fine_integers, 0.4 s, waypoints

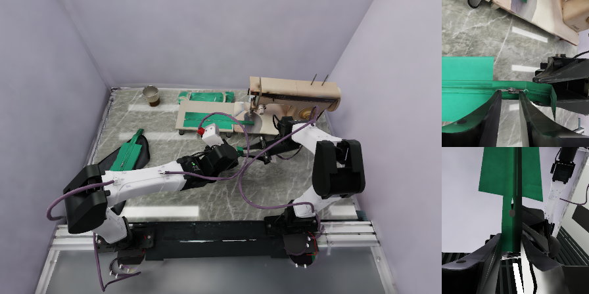R 237 -143 178, -2 92 -38, -98 -9 -18, 25. L 232 -97 178, 77 -39 -50, -4 -81 58, 24. Camera -134 -8 861, 51 -7 -86, -9 -100 2
23738,-14347,17814,-16204,13057,8913,2455,23219,-9660,17809,22955,3032,11083,2382

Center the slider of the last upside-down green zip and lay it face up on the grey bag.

23794,-14418,17962,-16170,13023,8972,0,23664,-10197,17391,22907,3127,11109,2056
